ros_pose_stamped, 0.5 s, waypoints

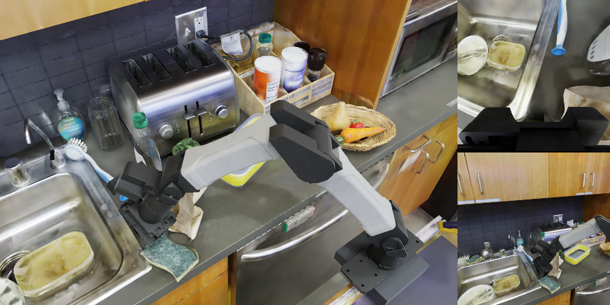R 338 389 16, 41 27 -87, 30 -94 -14, 34. Camera -169 530 799, 58 -41 -71, -58 -82 0
pose: {position: {x: 0.3384, y: 0.3893, z: 0.0164}, orientation: {x: -0.958, y: -0.133, z: -0.229, w: 0.107}}
gripper: {position: 0.0345}

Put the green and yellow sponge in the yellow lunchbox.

pose: {position: {x: 0.3122, y: 0.3730, z: 0.0140}, orientation: {x: -0.969, y: -0.144, z: -0.179, w: 0.089}}
gripper: {position: 0.0363}
